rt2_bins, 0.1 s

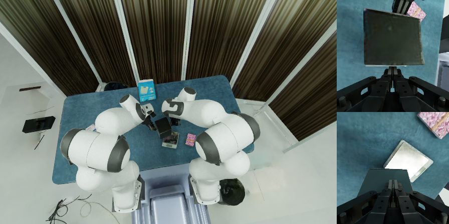R 350 -71 146, -12 30 -95, -96 -29 2, 1. L 326 50 142, -17 -42 -89, -91 -28 31, 1. Camera -179 -17 1233, 50 -3 -87, -8 -100 -1

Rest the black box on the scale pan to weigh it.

0 124 120 120 128 128 128 255 123 122 120 128 128 128 255
